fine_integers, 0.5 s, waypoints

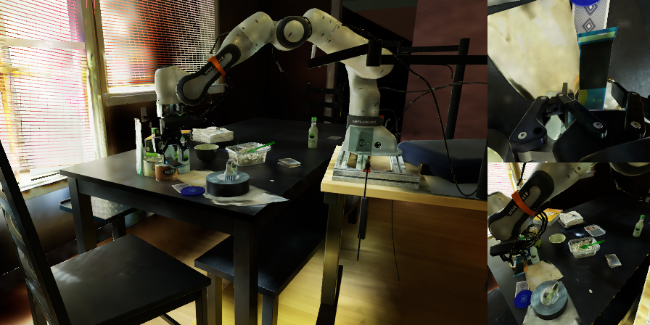R 675 308 80, -1 -1 -100, 62 78 -1, 69. Camera 9 1421 427, 31 -91 -27, -95 -32 0
67478,30847,7955,-10311,-29572,178,6852

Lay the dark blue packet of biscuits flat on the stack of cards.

67750,30980,7653,-10356,-29650,21,6435
